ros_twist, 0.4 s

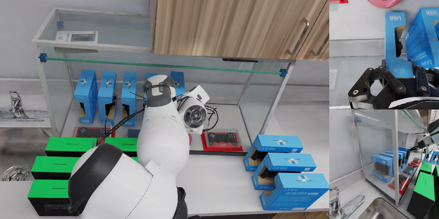R 642 -405 196, 81 -4 -58, 7 100 2, 56. Camera -122 -204 923, 69 -14 -71, -10 -99 10

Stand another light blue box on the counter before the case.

twist: {linear: {x: -0.005, y: -0.017, z: 0.031}, angular: {x: 0.04, y: -0.04, z: -0.03}}
gripper: {position: 0.016}
